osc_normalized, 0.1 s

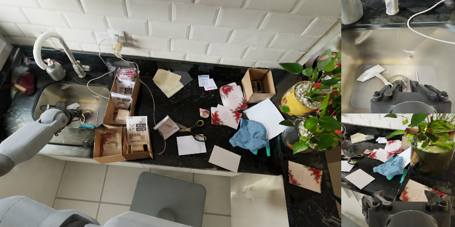R 283 -577 400, 70 39 -60, 46 -89 -3, 89. L 492 619 176, 53 20 -83, 20 -97 -11, 19. Camera 173 0 1198, 38 9 -92, 22 -97 0

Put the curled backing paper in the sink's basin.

[0.000, 0.000, 0.000, 0.000, 0.000, 0.000, -1.00, -0.004, -0.050, 0.156, 0.001, -0.074, -0.011, -0.11]
